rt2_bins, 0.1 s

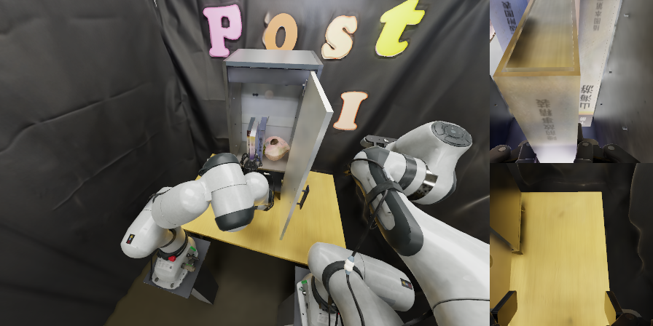R 348 -390 572, 47 0 -88, -1 -100 -1, 89. L 539 89 460, 78 8 61, -9 100 -2, 31. Camera -192 -57 1061, 70 19 -69, 25 -97 0

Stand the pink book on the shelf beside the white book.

0 128 128 128 128 128 128 0 131 128 128 128 129 128 255
